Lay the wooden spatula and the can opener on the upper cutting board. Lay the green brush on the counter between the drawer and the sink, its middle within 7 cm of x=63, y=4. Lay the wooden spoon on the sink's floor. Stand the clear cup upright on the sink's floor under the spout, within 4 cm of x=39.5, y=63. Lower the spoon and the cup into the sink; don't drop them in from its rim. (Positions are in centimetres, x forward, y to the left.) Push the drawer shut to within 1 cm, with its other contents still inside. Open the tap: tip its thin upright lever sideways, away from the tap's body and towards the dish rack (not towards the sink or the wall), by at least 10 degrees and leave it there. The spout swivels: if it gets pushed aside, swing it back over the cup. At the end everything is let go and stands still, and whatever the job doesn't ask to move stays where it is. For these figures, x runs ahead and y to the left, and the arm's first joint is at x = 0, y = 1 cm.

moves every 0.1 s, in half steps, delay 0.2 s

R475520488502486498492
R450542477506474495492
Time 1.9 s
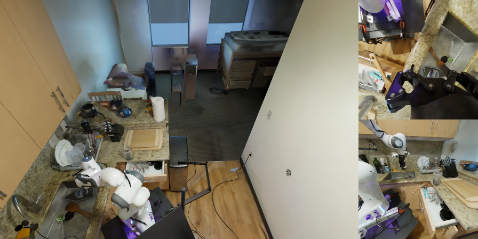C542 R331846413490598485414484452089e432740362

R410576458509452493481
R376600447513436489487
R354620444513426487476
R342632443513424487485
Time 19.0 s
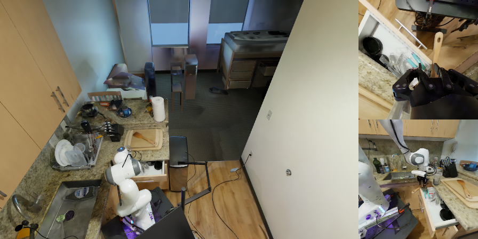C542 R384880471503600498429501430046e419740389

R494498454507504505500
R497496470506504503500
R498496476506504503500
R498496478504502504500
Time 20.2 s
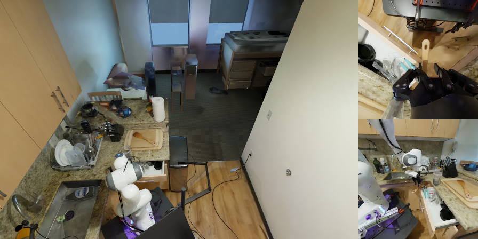C542 R382881459500600500427500432046e423739381

R501502506
R501502506
R501502506
R501502506
R501502506
R501502506
R498502504
R498502504
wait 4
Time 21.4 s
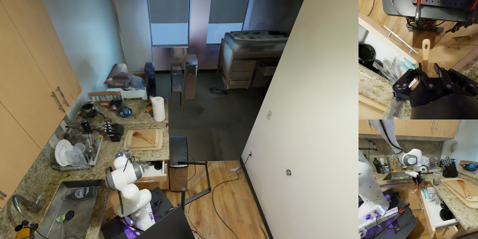C542 R382881460500600500426500432046e423739381

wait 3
R500530500
R500560500500498500500
R498580502
R498590500
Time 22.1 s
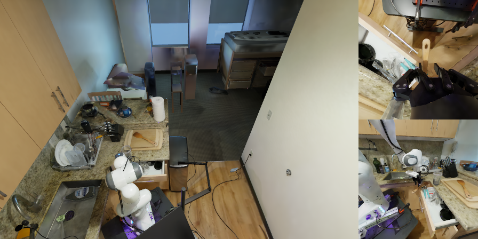C542 R382882460500600500426500432046e421739383

R500586498
R498578498
R498552498
R496530500
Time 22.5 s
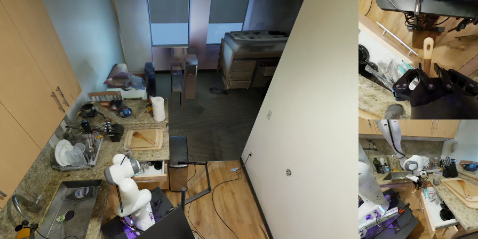C542 R382893460501600499426500432046e416741392

R494512503
R494502505
R494498505
R496498502
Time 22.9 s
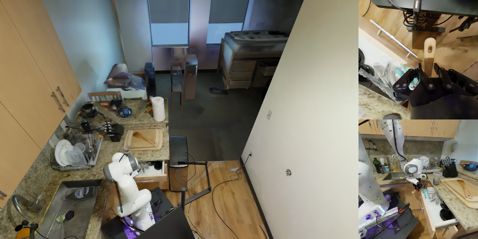C542 R382898460501600499426500432046e412742397

R496498500
hold
hold
hold
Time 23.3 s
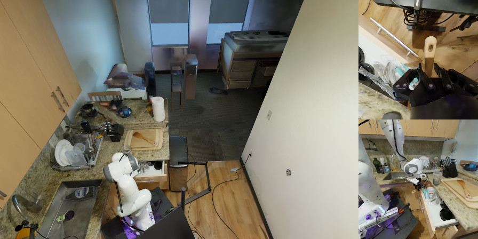C542 R381898461501600500427500432046e412742397

hold
R504500498
R504500500
R504500498
